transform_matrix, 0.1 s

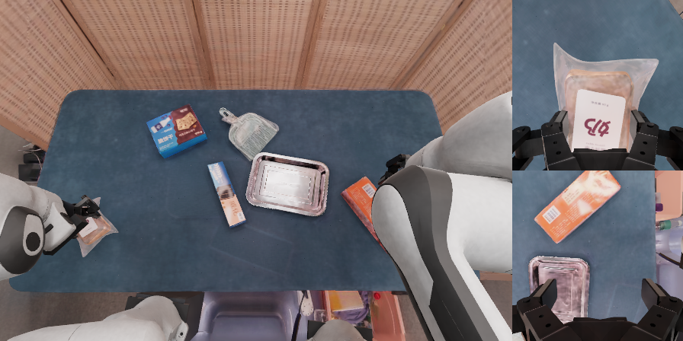R 323 -248 306, -1 1 -100, -100 0 1, 85. L 227 458 114, 0 0 -100, -82 58 0, 57. Camera 161 2 839, 35 3 -93, 12 -99 1
right matrix: 0.004 -1.000 -0.013 0.323 -1.000 -0.004 0.007 -0.248 -0.007 0.013 -1.000 0.306; gripper: 0.085
left matrix: -0.577 -0.817 0.004 0.227 -0.817 0.577 -0.001 0.458 -0.001 -0.004 -1.000 0.114; gripper: 0.057

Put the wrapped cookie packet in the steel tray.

left matrix: -0.577 -0.817 0.000 0.226 -0.817 0.577 0.000 0.459 0.000 0.000 -1.000 0.119; gripper: 0.056
